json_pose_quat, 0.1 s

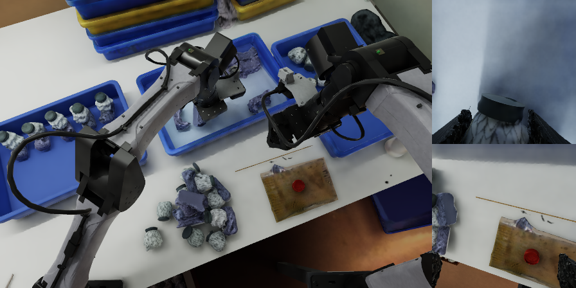R 315 -152 169, -2 31 -95, 43 -86 -28, 91. L 450 12 32, 14 -9 -99, -88 -46 -8, 44. Camera 103 2 702, 35 -1 -94, -2 -100 0
{"right": {"position": [0.315, -0.152, 0.169], "rotation": [0.153, -0.963, -0.219, -0.025], "gripper": 0.091}, "left": {"position": [0.450, 0.012, 0.032], "rotation": [0.002, 0.851, -0.519, 0.083], "gripper": 0.044}}

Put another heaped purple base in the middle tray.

{"right": {"position": [0.295, -0.125, 0.170], "rotation": [0.117, -0.981, -0.153, -0.027]}, "left": {"position": [0.453, 0.014, 0.112], "rotation": [0.001, 0.842, -0.519, 0.145], "gripper": 0.038}}
